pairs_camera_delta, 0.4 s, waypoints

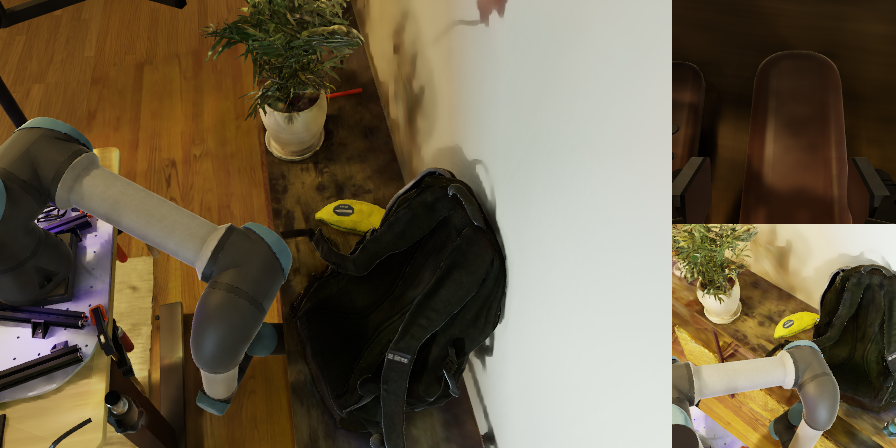R 25 305 1351, 72 15 67, 33 78 -53, 55. Camera 1333, 0 -57 -82

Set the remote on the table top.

position x=-16 y=-60 z=+26 rotation rx=+0.1 ry=+0.0 rz=-1.2 grip=-1
